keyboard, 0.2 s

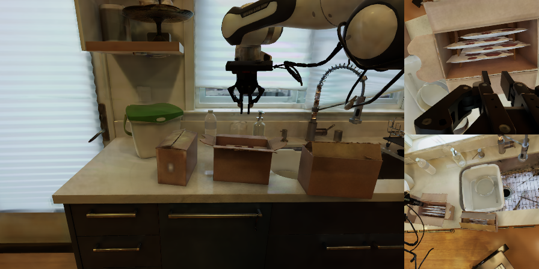R 161 163 806, 2 100 -1, -96 2 29, 22. Camera 434, 0 30 95, 100 0 0

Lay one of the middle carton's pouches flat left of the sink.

> d17 s4 e20
